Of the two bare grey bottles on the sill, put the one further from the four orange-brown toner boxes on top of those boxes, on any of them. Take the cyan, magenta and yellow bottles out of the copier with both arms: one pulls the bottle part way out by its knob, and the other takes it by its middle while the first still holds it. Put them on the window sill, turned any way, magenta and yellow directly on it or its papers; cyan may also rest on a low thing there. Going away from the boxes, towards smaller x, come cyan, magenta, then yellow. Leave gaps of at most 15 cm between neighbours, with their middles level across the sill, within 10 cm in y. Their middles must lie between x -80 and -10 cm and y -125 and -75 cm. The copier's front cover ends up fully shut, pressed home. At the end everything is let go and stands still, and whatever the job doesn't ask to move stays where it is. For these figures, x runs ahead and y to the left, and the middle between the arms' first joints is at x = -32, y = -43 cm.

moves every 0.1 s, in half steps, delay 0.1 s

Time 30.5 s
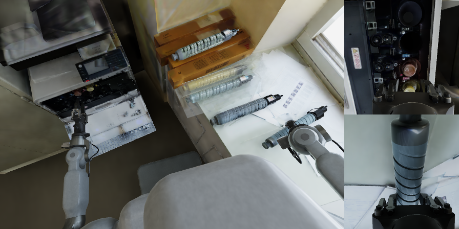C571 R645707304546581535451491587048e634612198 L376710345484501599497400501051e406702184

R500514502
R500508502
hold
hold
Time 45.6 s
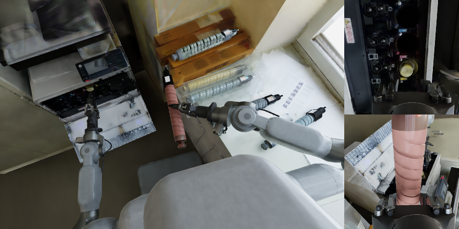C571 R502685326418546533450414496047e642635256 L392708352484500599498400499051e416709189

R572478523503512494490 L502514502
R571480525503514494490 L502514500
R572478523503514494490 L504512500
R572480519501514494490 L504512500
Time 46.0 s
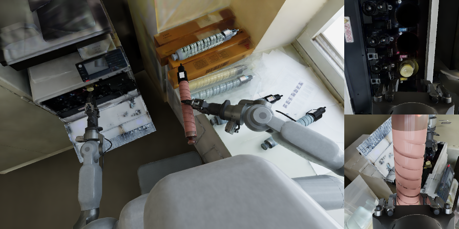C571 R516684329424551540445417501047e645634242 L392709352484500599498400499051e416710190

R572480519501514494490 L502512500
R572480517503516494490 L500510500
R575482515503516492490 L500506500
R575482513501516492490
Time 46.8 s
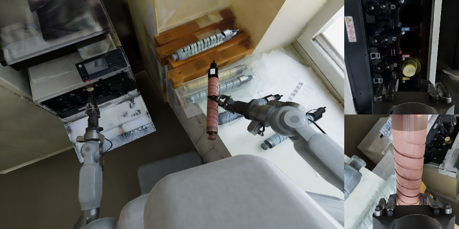C571 R544681332440561552436424515047e643634219 L392710352484501599498400501051e416710190

R572480503501518490490
R574480503501518490490
R573482497499518490490
R573482495499518490490
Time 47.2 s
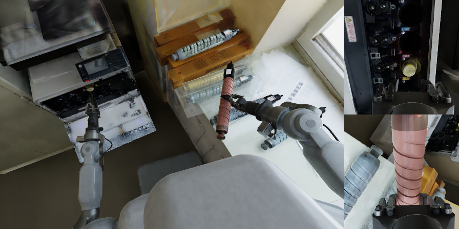C571 R560679331453567558433431526047e641635209 L392710352484501599498400501051e416710190

R573484495500520488490
R574488491498520488490
R574488489498518488490
R574488489498518488490
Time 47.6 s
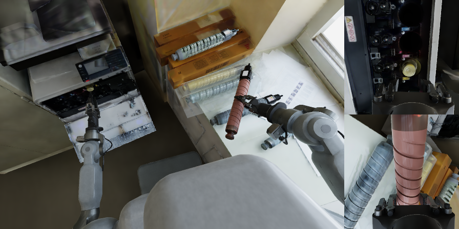C571 R575678328467572561431438537047e638634201 L392710352484501599498400501051e416710190

R574488485498518488490
R575490483498520488490
R575492483496520487490
R571494481496518487490
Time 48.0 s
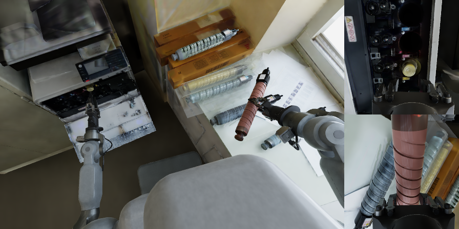C571 R589677324482577561431446548047e635632194 L392710352484501599498400501051e416710190

R573494479496518487490
R575496477496518487490
R574498475495518489490
R574500473493518489490
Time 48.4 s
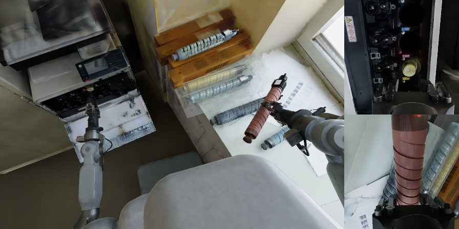C571 R602677319495581559433454558047e632630189 L392710352484501599498400501051e416710190

R574500473494518487490
R572502471494516487490
R571506467494514487490
R571508467493514489490
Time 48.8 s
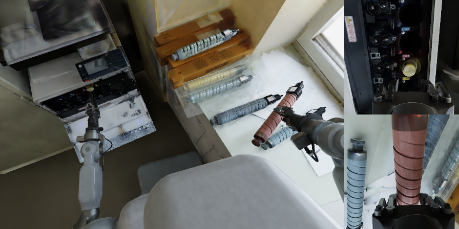C571 R616679312508584554436463567047e628627184 L392710352484501599498400501051e416710190

R567512464493516489490e473468470
R567514462493516489490e473464472
R566516458491514489490
R564520460491512491490
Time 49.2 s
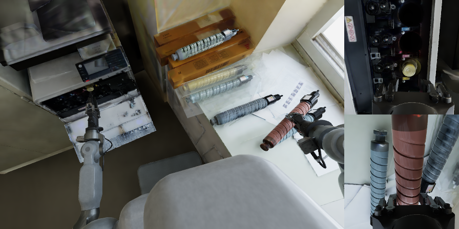C571 R628682304519586548440471575047e624623179 L392710352484501599498400501051e416710190

R566522460491512491490
R564524460491514491490
R560528459491512491490e480478483
R558532459491510491490e480478483
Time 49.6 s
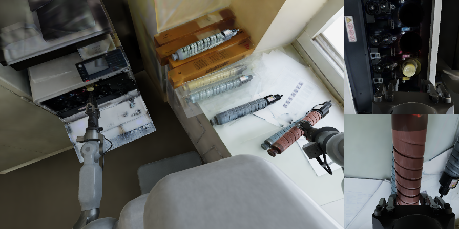C571 R639687297528587541445480581047e621621176 L392710352484501599498400501051e416710190

R558532457491512491490
R551540460493510491490
R545548465495508493490
R538548469495508495490
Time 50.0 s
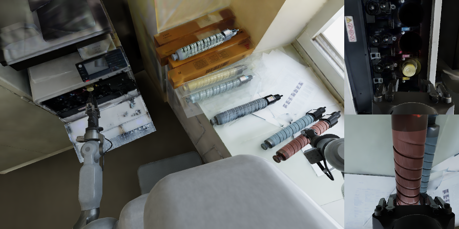C571 R649695289536587534448488585047e618619174 L392710352484501599498400501051e416710190

R527528481496506498490
R513526492
R508530497
R506532497
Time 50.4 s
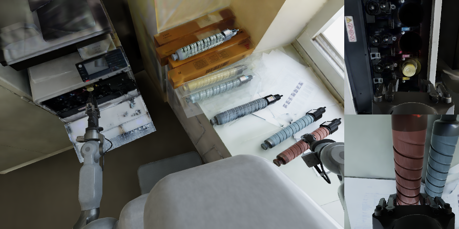C571 R652702286537587532450490586047e618620173 L392710352484501599498400501051e416710190

R506526499500502498490
R508518501
R504516502
R503508504
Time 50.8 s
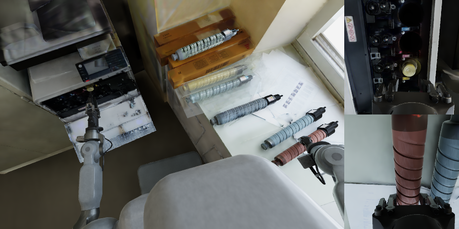C571 R653707285538587531451491587048e619621173 L392710352484501599498400501051e416710190

R503506504
R503508504
R503512504
R503512504
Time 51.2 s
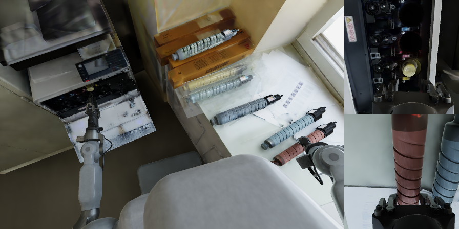C571 R653709285538587531451491587048e619622174 L392710352484501599498400501051e416710190

R503504506
R503498504
R501498504
R501498504
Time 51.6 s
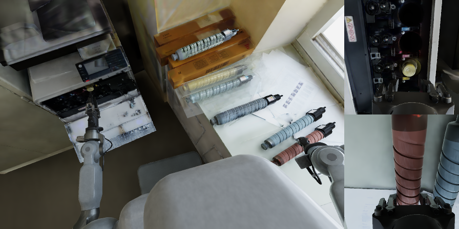C571 R653710285538587531451490587048e619622174 L392710352484501599498400501051e416710190

R501498504
R501498504
R501498504
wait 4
R502498500500500500529 L497500510
R502498500500500500529 L491500521
R500488498500500500526 L484498534
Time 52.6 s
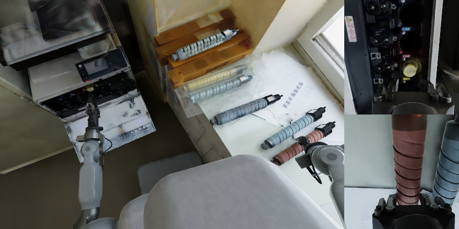C571 R654709286539587532451490587058e619622174 L392710353484501599498400501051e416710191

R497482496498500502509 L478498544
R492456499 L478500544
R488438502500498502500 L481500542
R487436506 L484500534
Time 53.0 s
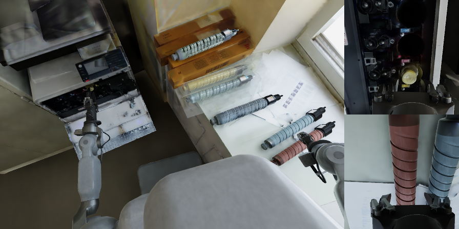C571 R652701287537587532451489586076e619621174 L388710362484501599498400501051e414710200

R474450515501494504500 L489500521
R452462528503490508500 L495500509
R445468533503490508500 L499500506
R441474535503488508500 L500498504500502500460
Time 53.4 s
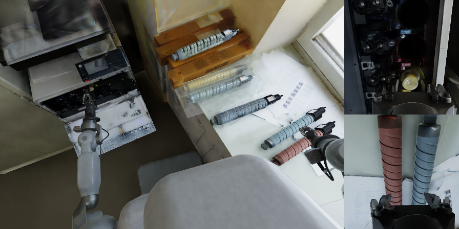C571 R646693291533588535449485584076e619619174 L386710365484501599498400501051e414710203

R437480536503486508500 L500500502500502500460
R437482534503486510500 L498500500500500500460
R435486534505486511500 L498498500500500500468
R435486536505486511500 L498498498500500500468
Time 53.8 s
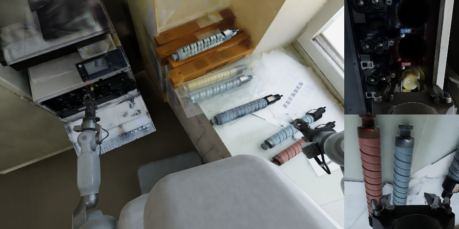C571 R634687299523588542443478579076e622619178 L387710365485501599497400501033e414710203

R431488536505486511500e517492524 L499498496500500500468
R431488536505484511500e519492525 L506498481
R430492531503484510500 L514498468
R432492532503484510500 L525502459
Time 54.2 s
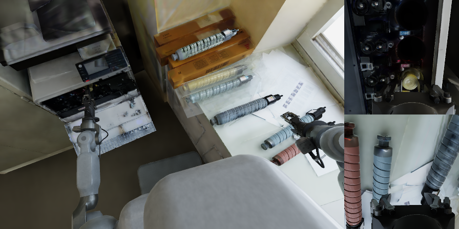C571 R621685307512588547438470572076e625619182 L386710365485502599497400501034e414710203

R500500500500500500500 L500500500
R500500500500500500500 L500500500500500500490
R492502499 L489496505
R488502502 L491496505
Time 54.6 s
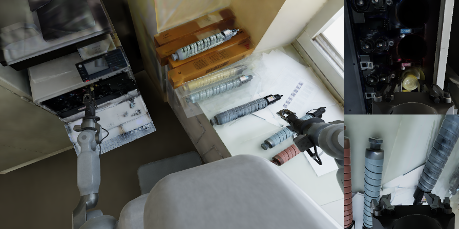C571 R619684309510587548436468570076e627619183 L386710366484502599497400501033e414710204

R494504497 L491494505
R494504497 L489494505
R494504497 L489494505
R484502502498496502500 L490494501
R475500509498494504500 L488492499
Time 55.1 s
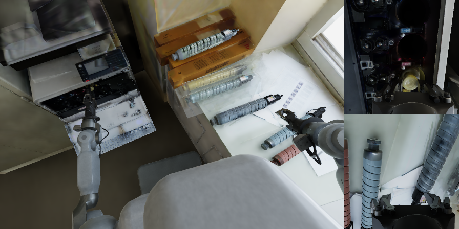C571 R618684309509587548436468570076e628619185 L386710366485502599497400501033e414710204

R455496519501490508500 L490492497
R440494527503486510500 L490492497
R436492530505486511500 L491494495
R430494529505484511500 L493494495
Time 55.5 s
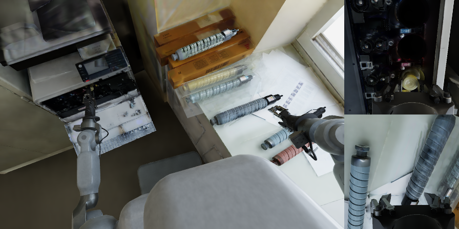C571 R608683314500587550433463564076e631620189 L386710366484502599497400502033e414710204

R426496527507482511500 L495494495
R426496527507482511500 L499494494
R427498523505482511500 L499494494
R425500521504482513500 L501496494
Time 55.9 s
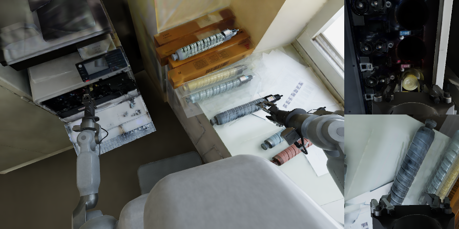C571 R594681320488584553429455555076e634622195 L385710365484502599497400502033e414710204

R425502521504482513500 L503496494
R425502519505482511500 L503496492
R423502517505480511500 L503496490
R423502517505480511500 L503498488
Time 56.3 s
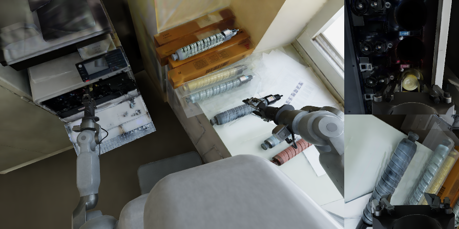C571 R579681324474580554427447544076e638624202 L385709365483502599497400501033e414710203

R426502515502482512500 L506498487
R422502514502482512500 L506498487
R426502515505482511500 L504496486
R426502513505482511500 L509496477
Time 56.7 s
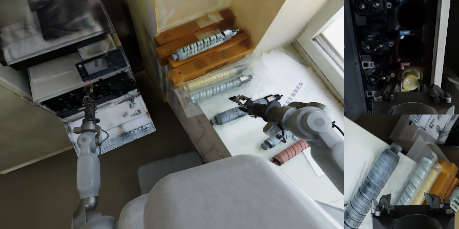C571 R567681328463576553427441534076e641626209 L386710363484502599497400501033e414710201

R424504509502482512500 L514496468
R424504509503482510500 L517496462
R426506509503484510500 L520496450
R423506506503484510500 L526494439
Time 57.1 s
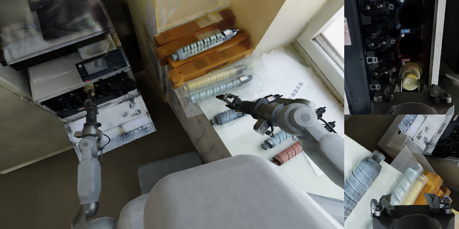C571 R550681331450570550429433522076e643628221 L390710355484502599497400502033e415710192

R425508505503482510500 L529494433
R423508502501482510500 L529494433
R425510503501484510500 L529494433e529492433
R423508502501484510500 L528494435e530490435
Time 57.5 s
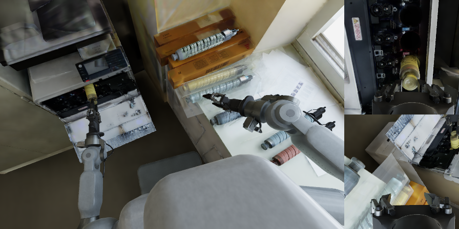C571 R535682332439565546432428512076e645630232 L396710342484502599497400502033e418707180

R424510498501484510500 L529494433
R424508496501486510500 L529494433
R424510495499486508500 L529494433
R424510495501486508500 L531494433
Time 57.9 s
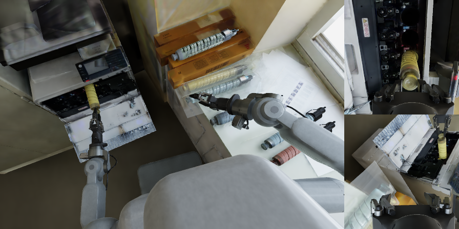C571 R521683333431560541436423505076e644632245 L402710329484502599497400502033e423704167

R422510494501486508500 L531494433
R424514493499486508500 L530494435
R422512492499486508500 L528494435e536470440
R422514492499488506500 L531494433e540466440
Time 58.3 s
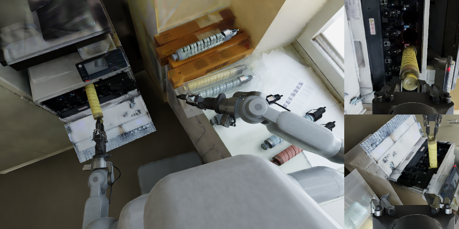C571 R506684333424555535441419498076e641635259 L407710316484502599497400502033e428697154

R423514490499488506500 L530492435
R423514488499486506500 L530492435
R423514490499488506500 L528492435
R425514491499488506500 L528492437
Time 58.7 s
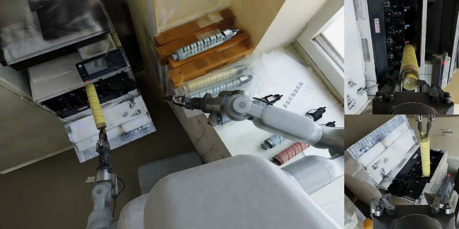C571 R493685332420552531444417494076e637638272 L413711305484502599497400502033e433691145

R423516488499488506500 L522490456
R422518492499490506500 L513490475
R423518490497490506500 L508490483
R425520491498488504500 L503490490
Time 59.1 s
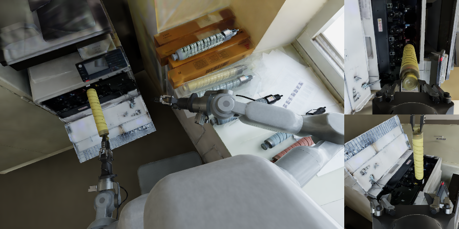C571 R476687331416547525449415489076e627643286 L416711296484503599497400502033e437684138

R424520495498488504500e446512564 L500490496
R424520495498490504500e442512561 L500490500
R426520497500490502500 L500490500
R424520496500490502500 L500490500
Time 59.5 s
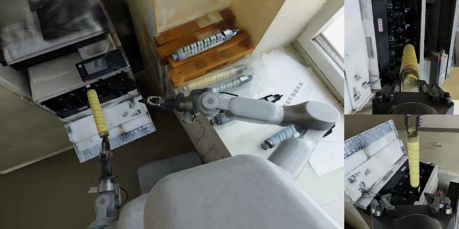C571 R462690331413545519452413486076e617647297 L417711296484503599497400502033e437683137

R426522497498490504500 L500490500
R424524498498490504500 L500492500
R425528501498490502500 L500492500
R426528499498490500500 L500492500
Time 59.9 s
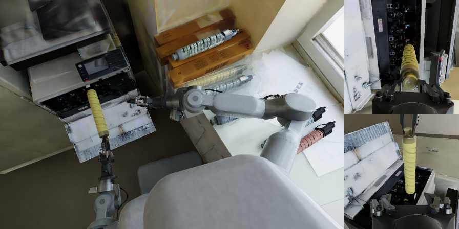C571 R448694332411543513455412484076e605651306 L416710296484502599497400502033e437683137

R428528499498490500500 L502494500
R426528499498492502500 L502496500
R428530499498492502500
R428532499498492500500
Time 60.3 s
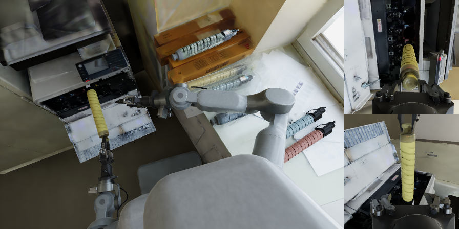C571 R433698333410542508457412482076e592654313 L416710296484502599497400502034e437683137

R427532501498492500500e426508525
R428532499498492500500
R429532501498494498500
R429530503498496500500
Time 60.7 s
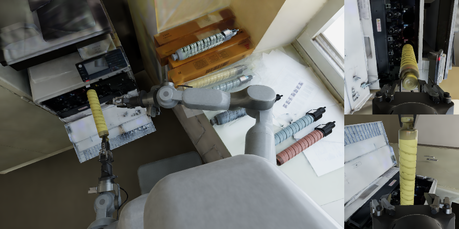C571 R420704335410543504458411481076e578657317 L417710296484502599497400501033e437683137

R430532499498494500500
R436536496
R444532497
R452528494
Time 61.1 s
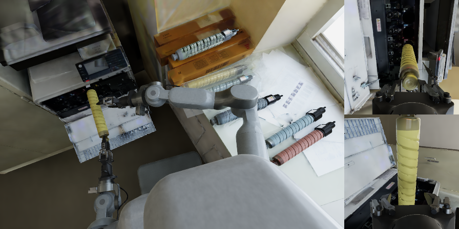C571 R409708336409542502458411481076e567659318 L417709296484502599497400501033e437683137

R462524495
R476516495
R482514496
R484516498
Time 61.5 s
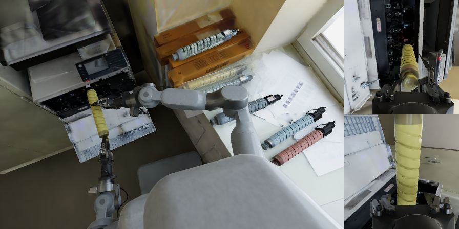C571 R402711336409542501458411481076e559661318 L417709296484502599497400501033e437683137

R484516496
R486514496
R486512496
R486514496
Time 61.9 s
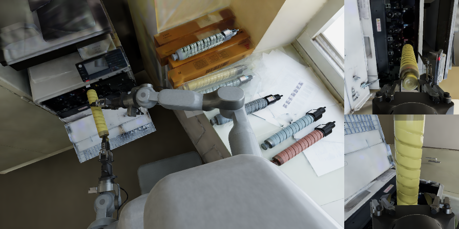C571 R399712336409542501458411481076e556661318 L417709296484502599497400501033e437683137

R486514496
R492512497
R497508496
R500506496
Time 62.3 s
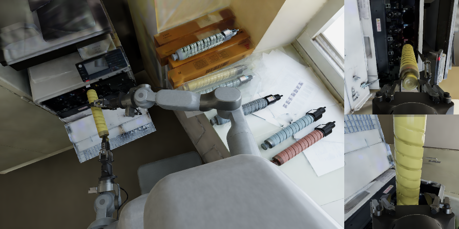C571 R397713336409542501458411481076e554662318 L417709296484502599497400501033e437683137

R500506496
R502508498
R502508498
R500506498
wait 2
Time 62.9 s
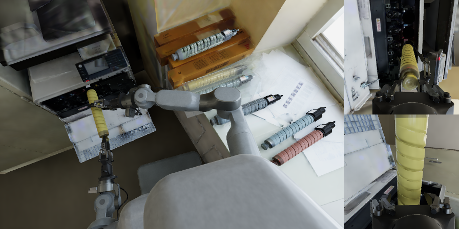C571 R397714335410543501458411481076e554662317 L417709296484502599497400501033e437683137

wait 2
R504498500502502500480 L502504498502502502490
R506496501502502500480 L506506497
R506498501500502500460 L506504499
R505502505500502500460 L504502500
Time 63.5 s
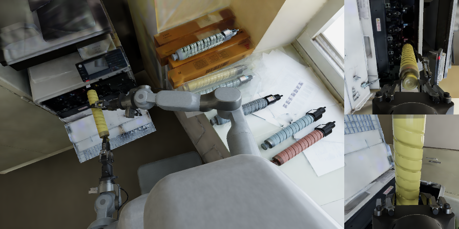C571 R397714335409542502458411480049e554662317 L417710295484501599498400500033e437683137

R504500502500500500460
R502498502500500500460
R501498504500500500460
R501498504500500500460
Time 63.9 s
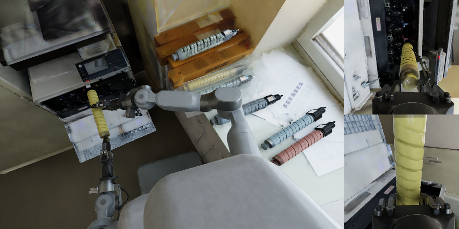C571 R397714335410543502458411480047e555662317 L418710295484501599498400500033e438683137

R504498499 L502500496
R505498495 L503500492
R505500493 L503500488
R505500491 L503500488
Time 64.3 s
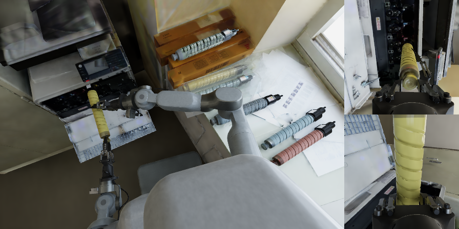C571 R398714334410543502458411480047e555662317 L418710294485500599498400500033e438682137

R505498491 L503500488498500500519
R505498491 L503500488498500500519
R505500491 L496500483500500500517
R503500490 L487508476498500500505
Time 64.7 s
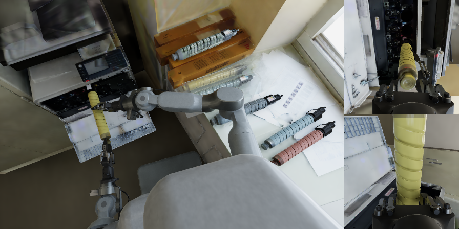C571 R399714332410543502458411480047e557663317 L419708292485499599498400499050e438680135

R509500477 L471518456
R516498466 L461522441
R517498458 L457526438
R522496450 L469548458490500499460
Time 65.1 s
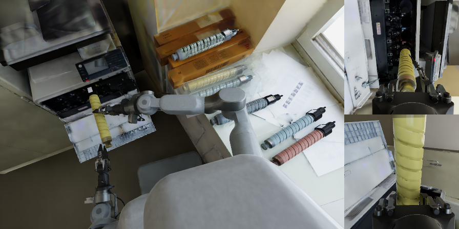C571 R402715327410543502457412480047e560663317 L413710283485499599498400499051e438674132

R526494437 L481572475486500498460
R527492427 L486582484486498498461e503512504
R538482440500500504490 L491582491486500498480e507522511
R550472454 L493584495486500496494
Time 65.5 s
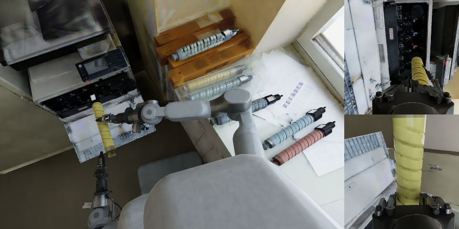C571 R408715315410543502457412481047e567664316 L410723280485506599497400506000e438674132

R557470465500504502490 L492584497486498498500
R561466479500506504490 L494586497484498498500
R562460486501504504490 L492586497484500496500
R565460498501506504490e568472490 L492584497486500498500
